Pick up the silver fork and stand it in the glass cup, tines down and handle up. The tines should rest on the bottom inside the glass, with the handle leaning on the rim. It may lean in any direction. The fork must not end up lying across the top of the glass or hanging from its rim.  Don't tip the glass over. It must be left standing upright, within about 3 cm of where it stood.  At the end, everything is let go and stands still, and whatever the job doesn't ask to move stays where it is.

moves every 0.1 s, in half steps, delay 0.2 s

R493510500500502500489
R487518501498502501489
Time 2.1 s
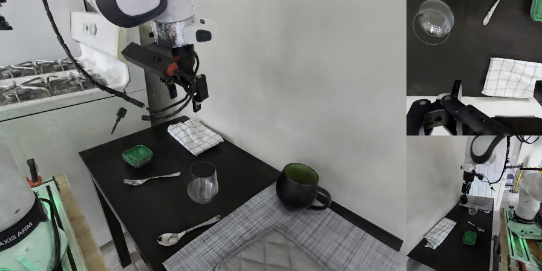C531 R487558385508597523428489568083e396451301

R468554502493516504481
R456584505488530508490
R448618504480546510480
R449640502474556512489
R460656500473556513479
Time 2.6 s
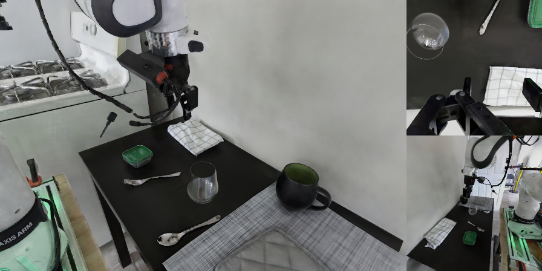C531 R482566386506598519434489574061e398451304

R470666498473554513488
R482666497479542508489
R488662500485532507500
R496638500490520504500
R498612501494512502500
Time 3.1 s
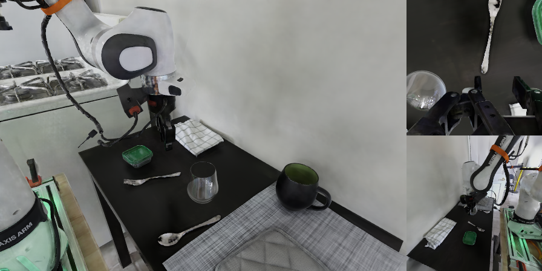C531 R472593386501600503461498592039e410449321

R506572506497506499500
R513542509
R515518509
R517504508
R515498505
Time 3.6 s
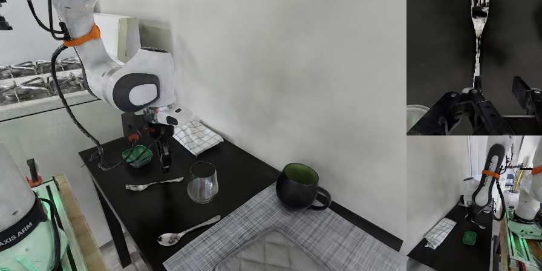C531 R469610385499600499467501594039e425453335

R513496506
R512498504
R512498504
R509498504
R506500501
